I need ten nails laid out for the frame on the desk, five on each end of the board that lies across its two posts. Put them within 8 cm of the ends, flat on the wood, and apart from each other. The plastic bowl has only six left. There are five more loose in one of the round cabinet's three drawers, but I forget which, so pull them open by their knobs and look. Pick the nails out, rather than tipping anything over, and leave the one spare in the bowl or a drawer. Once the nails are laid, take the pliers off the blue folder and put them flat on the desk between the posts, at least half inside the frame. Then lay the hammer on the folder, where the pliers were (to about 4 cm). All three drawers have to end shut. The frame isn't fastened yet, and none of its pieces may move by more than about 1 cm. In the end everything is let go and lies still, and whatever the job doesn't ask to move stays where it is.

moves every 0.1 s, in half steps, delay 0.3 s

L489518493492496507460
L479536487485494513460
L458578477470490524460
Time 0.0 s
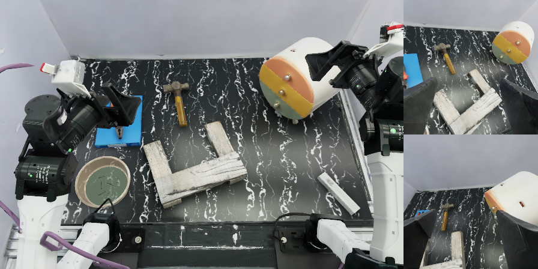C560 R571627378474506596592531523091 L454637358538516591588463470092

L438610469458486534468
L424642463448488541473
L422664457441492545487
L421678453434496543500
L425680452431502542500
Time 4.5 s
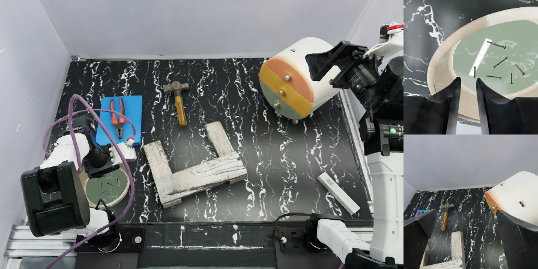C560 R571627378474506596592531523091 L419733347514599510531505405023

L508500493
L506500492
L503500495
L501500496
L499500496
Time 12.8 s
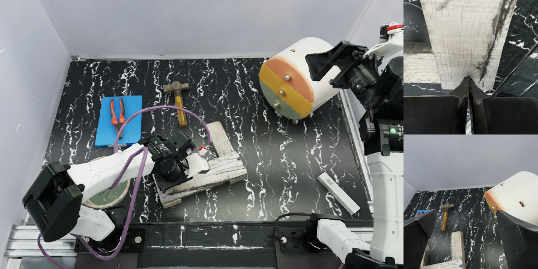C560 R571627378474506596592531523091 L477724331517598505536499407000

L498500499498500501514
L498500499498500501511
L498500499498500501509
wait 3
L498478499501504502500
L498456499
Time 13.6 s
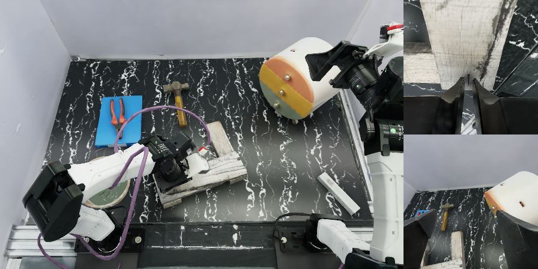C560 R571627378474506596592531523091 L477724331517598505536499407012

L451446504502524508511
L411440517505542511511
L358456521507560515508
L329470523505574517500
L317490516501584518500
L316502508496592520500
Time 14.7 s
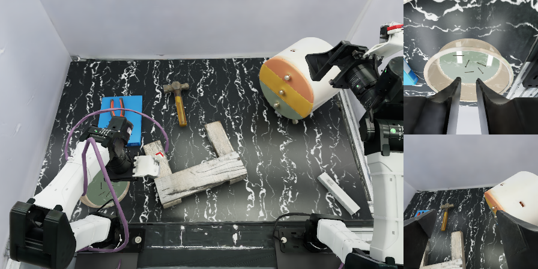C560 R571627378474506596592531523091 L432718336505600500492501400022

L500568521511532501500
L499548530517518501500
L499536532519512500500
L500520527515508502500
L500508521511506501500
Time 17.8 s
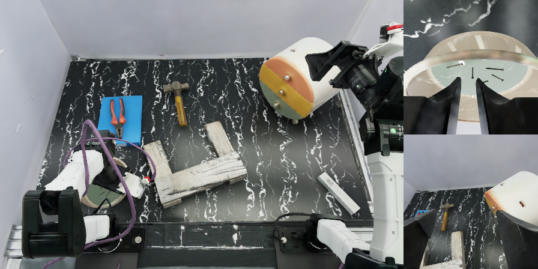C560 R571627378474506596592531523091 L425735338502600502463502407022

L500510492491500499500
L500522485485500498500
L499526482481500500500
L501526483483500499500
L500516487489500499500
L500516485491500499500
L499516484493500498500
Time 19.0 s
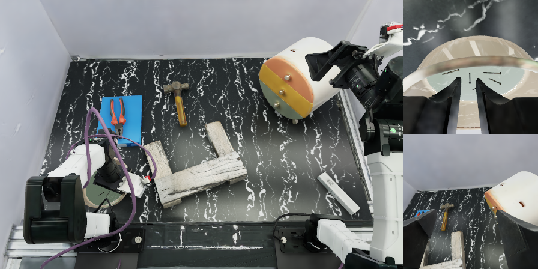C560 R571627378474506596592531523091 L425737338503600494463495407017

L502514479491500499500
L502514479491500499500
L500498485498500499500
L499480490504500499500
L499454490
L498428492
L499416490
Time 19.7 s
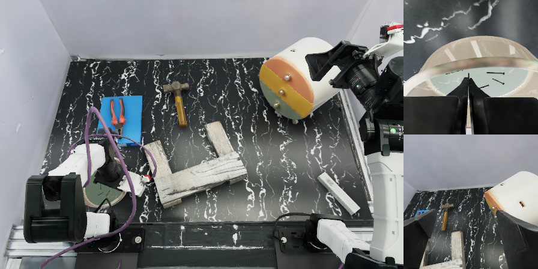C560 R571627378474506596592531523091 L425737338502600495464496407000

L499418482493498498500
L501442468487498498500
L500458465487498498500
L500480466487498498500
L501490470491498499500
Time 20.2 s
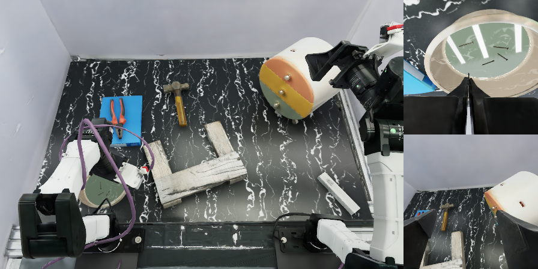C560 R571627378474506596592531523091 L425723342502600501464502407000

L501494477493498498500
L501496483
L500496485
L500496487
L501496489
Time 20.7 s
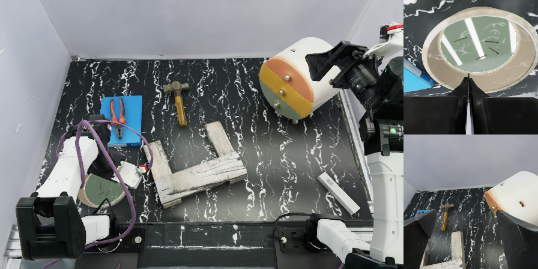C560 R571627378474506596592531523091 L425720339502600497464498407000

L500496494
hold
hold
hold
hold
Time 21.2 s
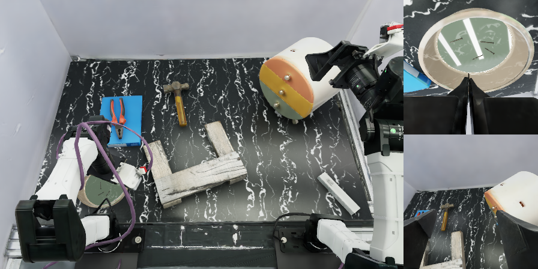C560 R571627378474506596592531523091 L425719338502600496464497407000

hold
hold
hold
L521498500501492502500
L542496500501484502500
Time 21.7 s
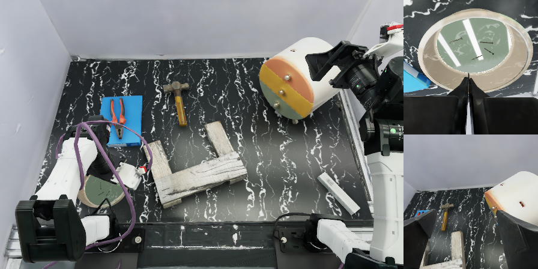C560 R571627378474506596592531523091 L425719338503600496464497407000

L592492499501468502500
L629490498501454502500
L658492496501438502500
L666496495501424502500
L667496499502414501500
L668496503506410500500
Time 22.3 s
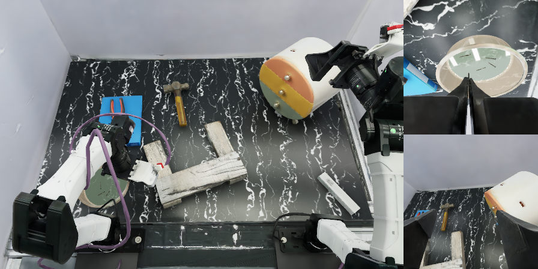C560 R571627378474506596592531523091 L440717338502600496472497404000

L652502504508414498500
L634510501508420498500
L590530502506438498500
L562546504506454498500
L533550507508470500500
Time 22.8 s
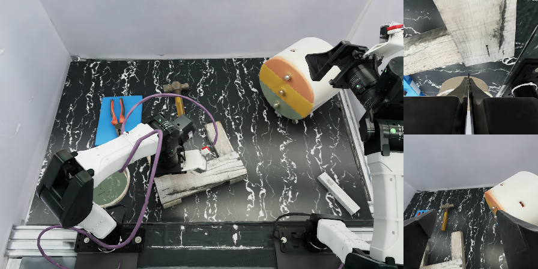C560 R571627378474506596592531523091 L472716337502600495511495401000

L521548506508482500500
L509540503506492500500
L505530503505498503500
L503522503
L501520502
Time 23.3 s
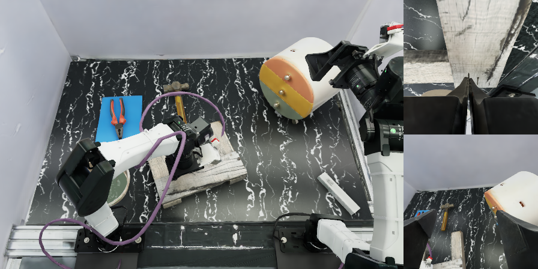C560 R571627378474506596592531523091 L482722338504600497536495407000

L501518502505502503500
L500518500505502503500
L500516500
L500512500
L501506502
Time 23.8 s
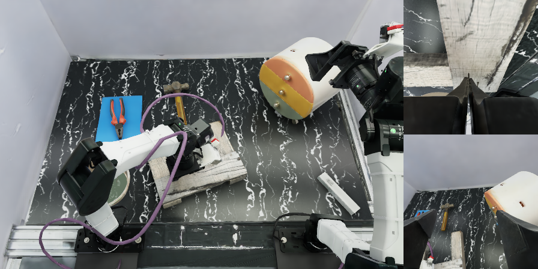C560 R571627378474506596592531523091 L483723338504600498536496407000

hold
hold
hold
hold
hold
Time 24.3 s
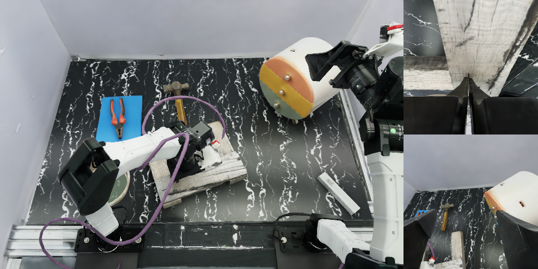C560 R571627378474506596592531523091 L483725338503600499536498407000

L498498499498500501514
L499498498498500501511
L499498498498500501509
hold
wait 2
L498476499500496500500
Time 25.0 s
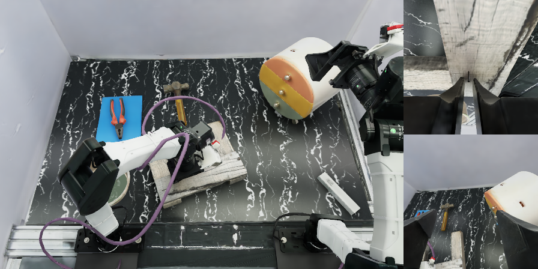C560 R571627378474506596592531523091 L483725338503600500536498407012

L500456500500494500500
L455444503501466498511
L411438509505440494511
L355452505506414494508
L322470500507400496500
L316488494505398496500
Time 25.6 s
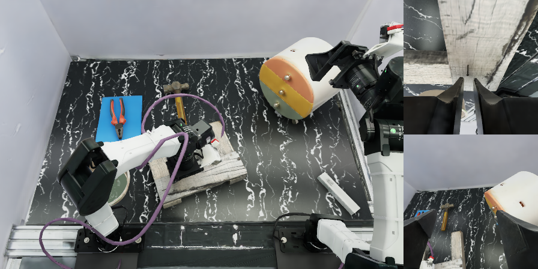C560 R571627378474506596592531523091 L479720339503600499545498411022

L320500494504400499500
L324502498504402499500
L326504499506406500500
L341512499506414500500
L355522498506424500500
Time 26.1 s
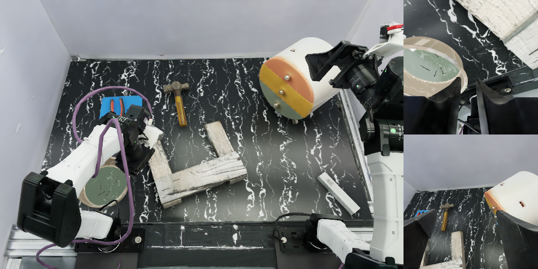C560 R571627378474506596592531523091 L446717340504600505589498455022

L406548506509450501500
L448574514509468501500
L481580520511488503500
L487572531516494505500
L485552540521496506500
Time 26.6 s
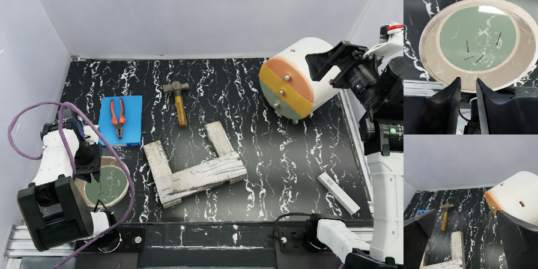C560 R571627378474506596592531523091 L418721339501600506599498512022

L484540543521498508500
L485524534518498505500
L489512526514498504500
L491504519511498503500
L494504514507498502500
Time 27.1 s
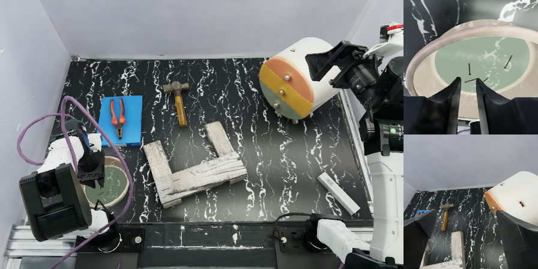C560 R571627378474506596592531523091 L417733340500600509599499514022

L495504510507498502500
L494504508505498503500
L496502507
L495500506
L497500503
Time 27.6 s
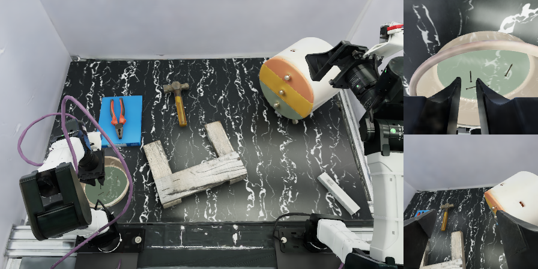C560 R571627378474506596592531523091 L416734343499599513599500514022

hold
hold
hold
hold
L503508489493500498500
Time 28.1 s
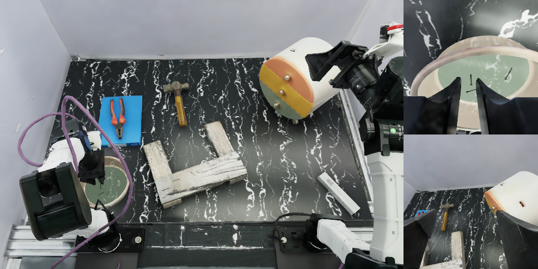C560 R571627378474506596592531523091 L416734343498599514599500514022

L507518481488500495500
L509526476484500495500
L510528472481500493500
L507518481488500495500
L505516484491500497500
L505514484491500497500
L505514484491500497500
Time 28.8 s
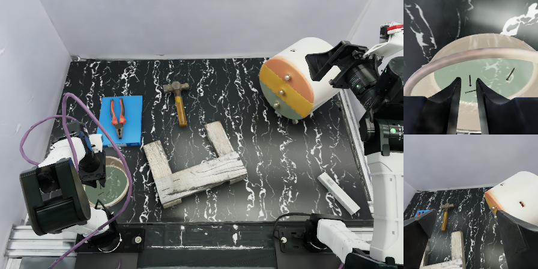C560 R571627378474506596592531523091 L416737342500600510599499515022

L505514484491500497478
L505514484491500497478
L504514484489500497487
L499514484490502501500
L499514484490502501500
L499514484490502501500
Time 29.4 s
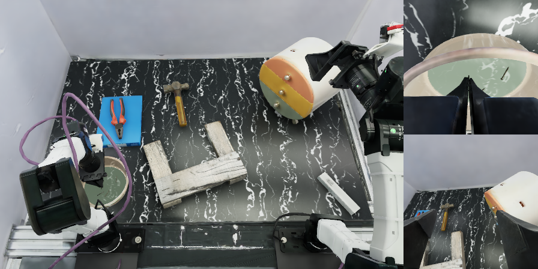C560 R571627378474506596592531523091 L418737342502599510599496515000

L496498487494502502500
L495482491499502504500
L496454489
L497428484
L498410488
L496404495501506502500
L500422492496506501500
L502442485493508498500
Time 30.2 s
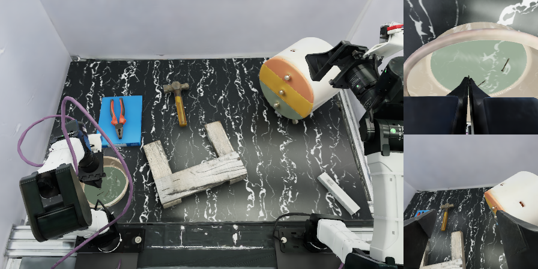C560 R571627378474506596592531523091 L417732341500599510599498516000

L502464485493508498500
L503474489496508499500
L500480494498506501500
L498480501501506502500
L497480503501506502500
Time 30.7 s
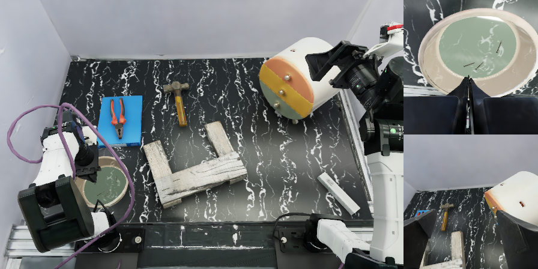C560 R571627378474506596592531523091 L417722340500600510599498515000

L497480505502506501500
L497484505502506501500
L498490501
L499496498
hold
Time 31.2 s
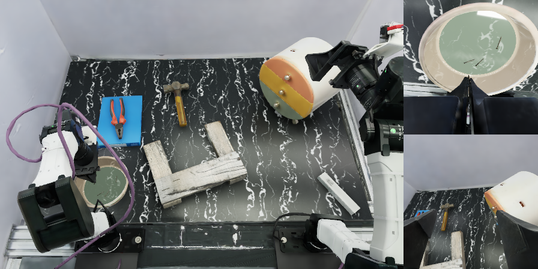C560 R571627378474506596592531523091 L417720340501600509599498514000

hold
hold
hold
L521498500500512500500
L541494498500528500500
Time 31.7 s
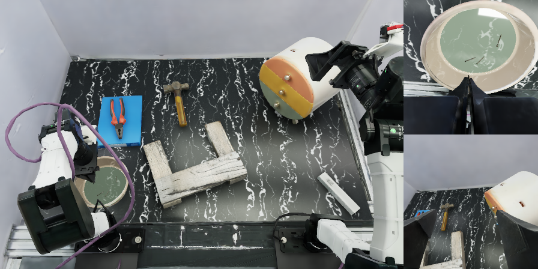C560 R571627378474506596592531523091 L417719340501600509599498512000

L590492493500550500500
L628492486500568500500
L656496477498578499500
L665502466494576500500
L664506462490574501500
L663506467492572502500
L661502478494574502500
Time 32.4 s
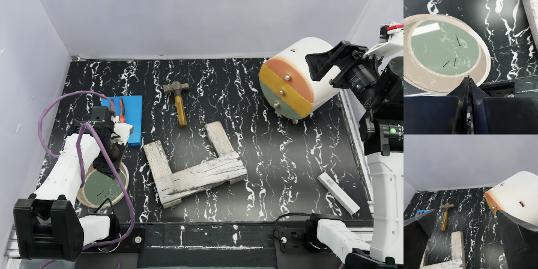C560 R571627378474506596592531523091 L438716340505599512595500468000

L659500485498574501500
L641506490500568500500
L625514493500564500500
L585534497500550500500
L556550500501538498500
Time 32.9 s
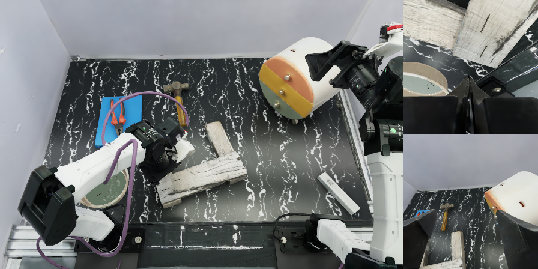C560 R571627378474506596592531523091 L471715333508600504562498422000

L528554502501522498500
L515554502499514498500
L507546496498508501500
L504536493496506501500
L503528491
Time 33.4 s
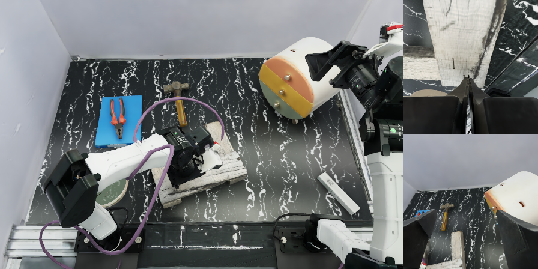C560 R571627378474506596592531523091 L485720333510599504539500408000

L501524491
L501524489
L498524488494502502500
L498522488
L501514491
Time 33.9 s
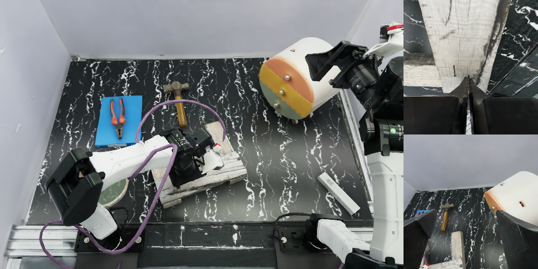C560 R571627378474506596592531523091 L485721333510599504537500407000

L503504495
hold
hold
hold
hold
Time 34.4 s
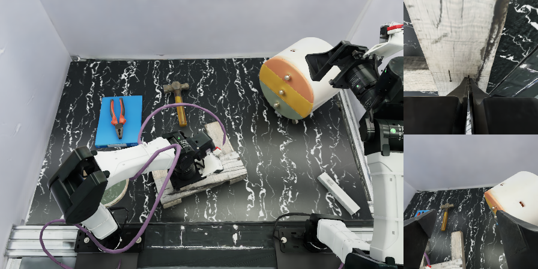C560 R571627378474506596592531523091 L485724332509600502536498407000

L498500501500500500514
L498500501500500500511
L498498501500500500509
hold
hold
hold
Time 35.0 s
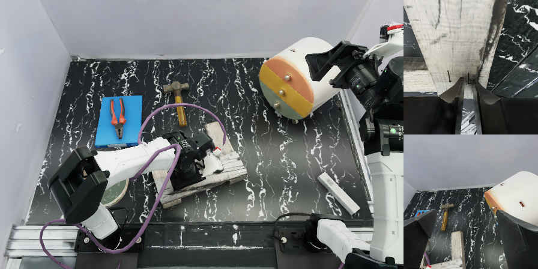C560 R571627378474506596592531523091 L485724332510600501536498407012

L498476501
L498454501
L449444499501496502511
L406436501502492499511
L353452499502488499508
L317476491499486504500
L309496483496490507500
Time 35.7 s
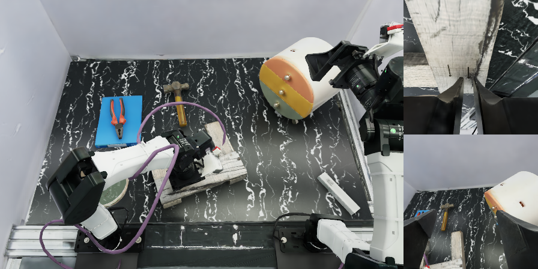C560 R571627378474506596592531523091 L483721332510600501536498407018

L313504482494494506500
L318504485495498504500
L321504484494502502500
L339514480494508502500
L356524481494512500500
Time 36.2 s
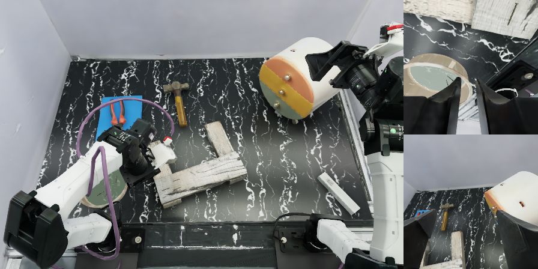C560 R571627378474506596592531523091 L449716332510599506552500414022

L410552488495518497500
L455574497499520496500
L492580509504520499500
L501570523513514500500
L499550532518506503500
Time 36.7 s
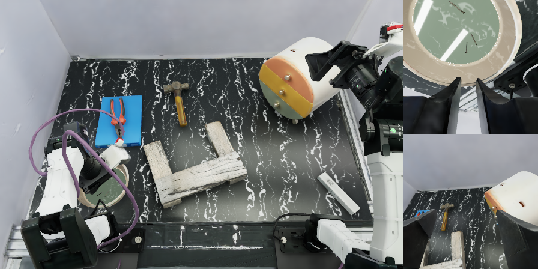C560 R571627378474506596592531523091 L419721329508600504559498420022

L500540534518504503500
L500524527513502500500
L502514520508502500500
L502506514
L502504508
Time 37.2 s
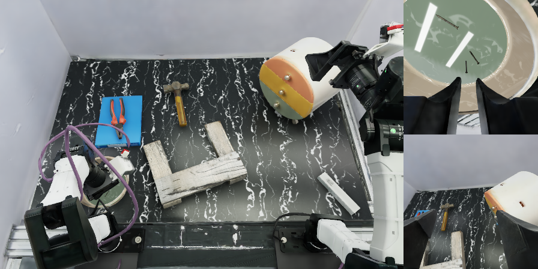C560 R571627378474506596592531523091 L419734330508599507553502415022

L505504503
L504504501
L504504499
L504502499
hold
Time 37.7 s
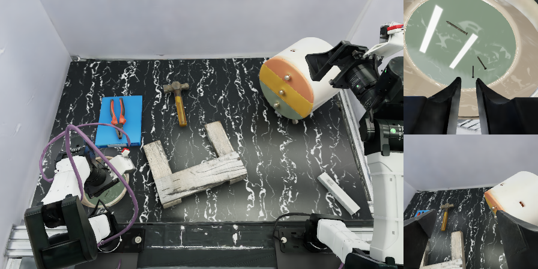C560 R571627378474506596592531523091 L419734332508599510553504415022

hold
hold
hold
L500510492491498499500
L502520485482498497500
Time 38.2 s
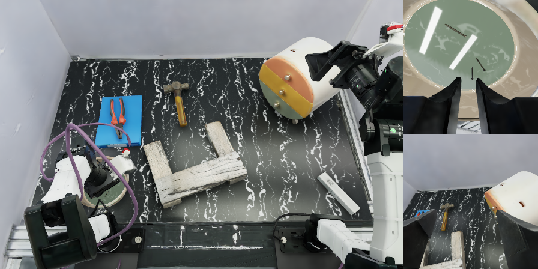C560 R571627378474506596592531523091 L419734332509599510553504415022

L500526481479498494500
L499524484480498496500
L497516490489498497500
L500514492491500499500
L498512492494500500500
L498512492
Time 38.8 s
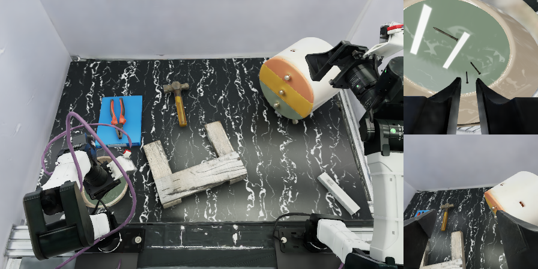C560 R571627378474506596592531523091 L420737330511599501553495415022

L498512492496498499478
L498512492496498499478
L501512489495498497488
L504514484493500498500
L504514484493500498500
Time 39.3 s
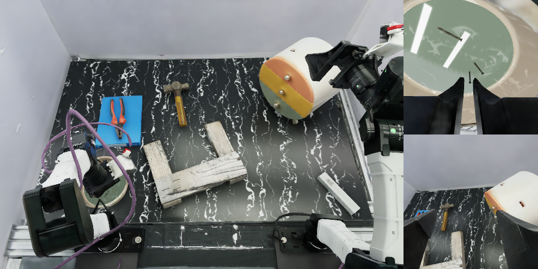C560 R571627378474506596592531523091 L419737331510599502553496415007

L504514484491500497500
L501498489498498499500
L498482494504498501500
L496454493
L492428494
L492412494
L491404497
L496424489
L499442484493500498500
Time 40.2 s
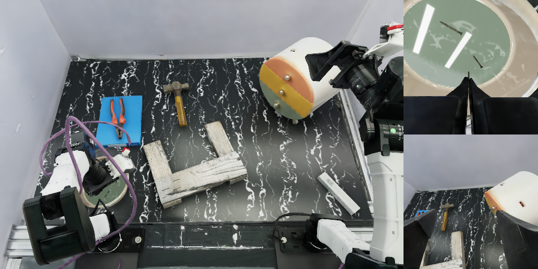C560 R571627378474506596592531523091 L419730332510599505553499415000

L501462483493500498500
L498474488
L498480492
L495482497
L494482500
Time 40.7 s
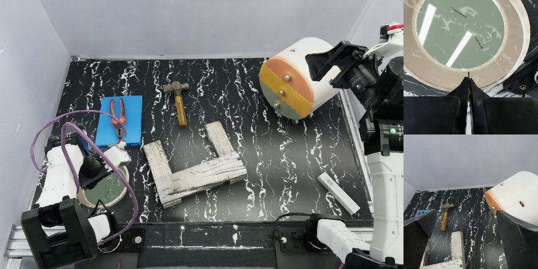C560 R571627378474506596592531523091 L419722331510599503552498415000

L494482502
L494484502
L498490501
L499496498
hold
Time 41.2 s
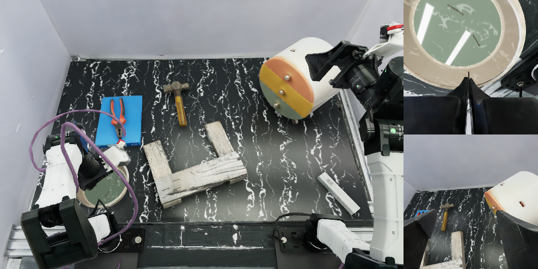C560 R571627378474506596592531523091 L418720331510599502552497415000

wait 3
L516498499501502502500
L535494498
L577492493501506502500
L611492487496506501500
L638496479494504502500
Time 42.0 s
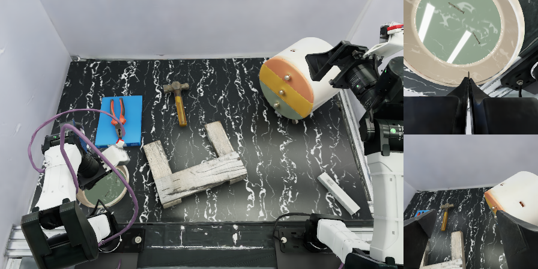C560 R571627378474506596592531523091 L419719331510599504552498414000

L646500472492496502500
L649500473495490504500
L649496482497484505500
L644494493502482506500
L643496502507482502500
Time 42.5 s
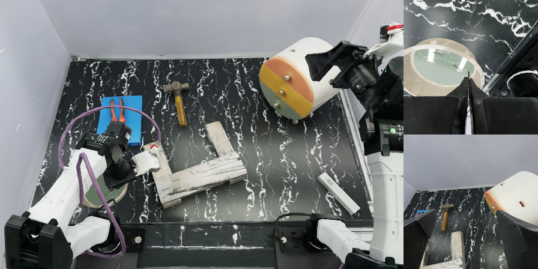C560 R571627378474506596592531523091 L444717328512599501534497406000

L626506508508484500500
L611516508510486497500
L576532510510486497500
L550546512510488499500
L529546514510490497500
